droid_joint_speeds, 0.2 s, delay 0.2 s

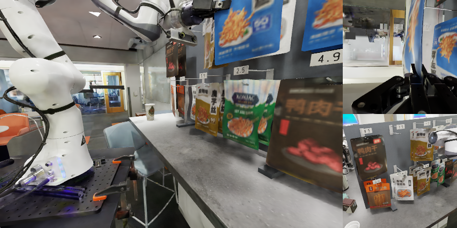R joints 0 -22 9 -131 -79 114 103, 541 -115 514, 46 -85 -25, 88 48 -2, 8. Camera 316 -531 291, 13 97 -19, 99 -14 -3

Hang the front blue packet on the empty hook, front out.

[0.08, 0.09, 0.22, 0.13, 0.20, -0.38, 0.04, 0.91]
